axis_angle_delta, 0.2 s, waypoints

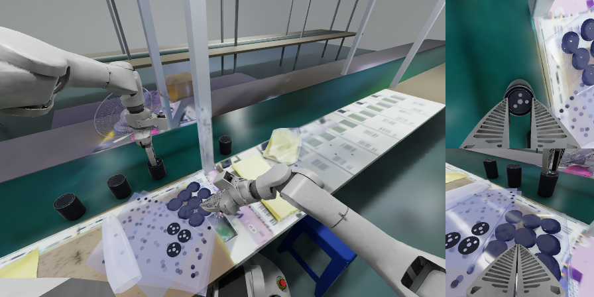R 285 103 32, 22 71 -67, 95 -30 0, 0. L 477 337 96, 0 0 -100, -93 -35 0, 42. Base. Camera -113 25 627, 78 1 -62, 0 -100 -1

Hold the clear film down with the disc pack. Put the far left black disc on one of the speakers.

right position: 0.1 0.1 0.0; rotation: 0.27 0.61 -0.74 0.8
left position: 0.0 0.0 0.0; gripper: 3.7
base: 0.0 0.0 0.0
